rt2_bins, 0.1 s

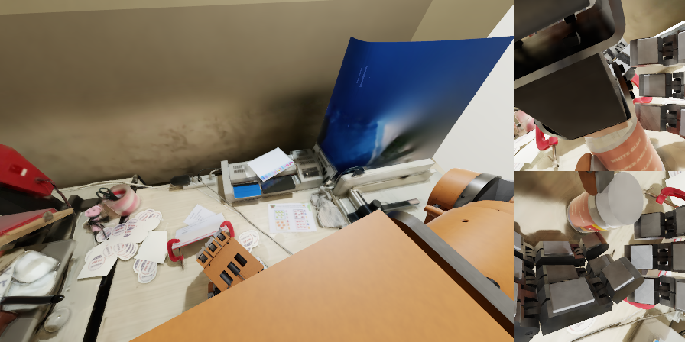R 251 38 105, 0 2 -100, -90 43 1, 43, tips -132 -51 133, -153 -110 130, -119 -129 127, -96 -154 114. L 252 47 67, 85 53 -1, 52 -81 28, 53, tips -133 54 134, -149 121 128, -134 156 126, -91 162 113. Base. Head -25 48. Camera 83 -25 783, 59 -27 -76, -42 -91 0

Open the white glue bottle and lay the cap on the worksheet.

0 128 128 128 128 128 128 160 128 128 128 128 128 128 127 127 128 128 128 128 128 127 128 128 128 127 164 128 128 128 132 125 128 137 119 127 135 120 127 128 128 128 128 128
